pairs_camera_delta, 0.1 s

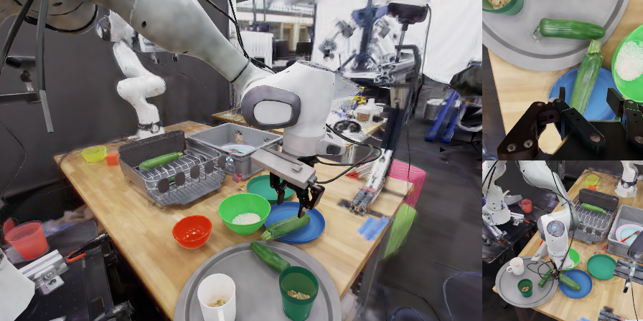R 127 121 612, -3 87 50, -69 -37 62, 62. Camera 502, -5 -90 -43

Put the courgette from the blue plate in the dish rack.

position x=+10 y=-9 z=+23 rotation rx=+2.0 ry=+5.5 rz=+4.3 grip=+1
